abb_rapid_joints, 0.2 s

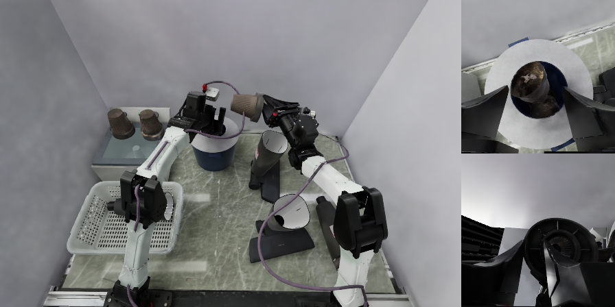R joints 17 119 94 37 -8 101, 580 -63 373, 88 42 22, 12 24 -96, 31. L joints -15 131 130 -30 1 0, 609 138 226, 82 -24 -51, -28 -96 1, 87. Camera -60 33 867, 63 2 -78, 6 -100 2
T_ROB_R: MoveAbsJ [17.4,119.0,94.2,37.1,-7.6,101.1], vmax, fine, tool0;
T_ROB_R: g_MoveTo 31.1;
T_ROB_L: MoveAbsJ [-15.1,131.1,129.8,-29.5,0.6,0.2], vmax, fine, tool0;
T_ROB_L: g_MoveTo 87.0;

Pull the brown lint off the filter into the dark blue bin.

T_ROB_R: g_MoveTo 0.0;
T_ROB_L: MoveAbsJ [-15.5,129.8,129.4,-29.5,-0.3,0.5], vmax, fine, tool0;
T_ROB_L: g_MoveTo 86.7;
